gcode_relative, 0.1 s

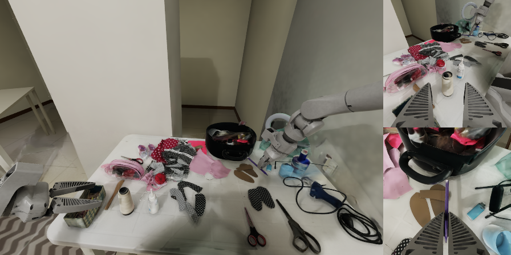R 472 -326 56, 31 13 -94, 39 -92 0, 7. L 209 349 171, 53 -63 -57, -76 -65 0, 79. Base. Camera -119 28 616, 87 0 -49, 1 -100 1

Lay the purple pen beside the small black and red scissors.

T1 G91 G1 X-6.7 Y4.7 Z-0.3 A-0.2 B-0.1 C3.7 S0.0
T2 G91 G1 X0.0 Y0.0 Z0.0 A0.0 B0.0 C0.0 S80.4
